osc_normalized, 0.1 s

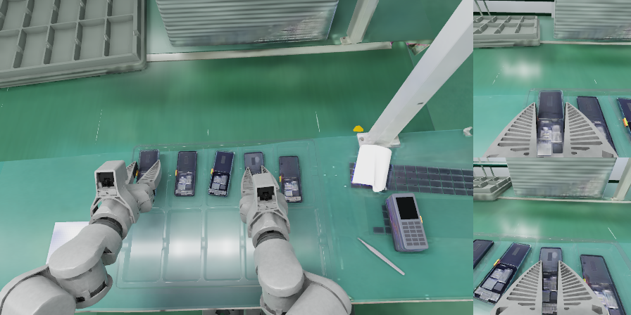R 643 88 28, 78 13 -61, 16 -99 -1, 27. L 639 364 58, 75 6 -65, 8 -100 1, 50. Camera 383 89 732, 39 7 -92, 5 -100 -5

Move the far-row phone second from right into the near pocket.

[0.003, -0.023, 0.001, 0.000, 0.000, 0.000, 0.53, -0.178, -0.015, -0.008, 0.000, 0.000, 0.000, 0.30]
